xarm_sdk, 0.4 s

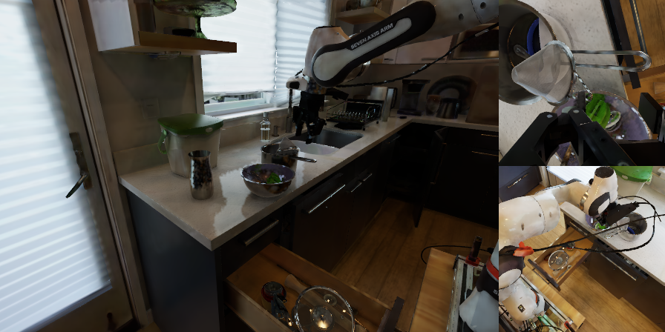R 582 -95 199, 21 -13 -97, -92 31 -24, 57. Camera 158 654 417, 63 -69 -36, -74 -67 0
arm.set_servo_cartesian([582.3, -94.8, 199.4, -166.0, -2.9, -109.7])
arm.set_gripper_position(548)

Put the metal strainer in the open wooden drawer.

arm.set_servo_cartesian([617.2, -147.1, 217.0, -168.4, 3.1, -88.0])
arm.set_gripper_position(424)
